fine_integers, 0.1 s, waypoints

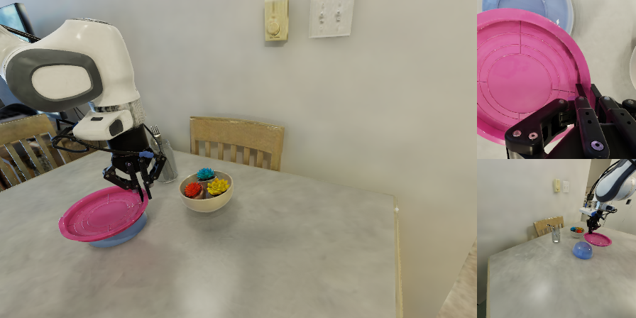R 567 -36 124, 2 2 -100, 88 -48 1, 10. Camera 288 -466 428, 76 46 -45, 49 -87 -7
56696,-3609,12394,-27025,-15953,-483,1018

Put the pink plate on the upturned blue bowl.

59009,533,11939,-27282,-15628,87,37
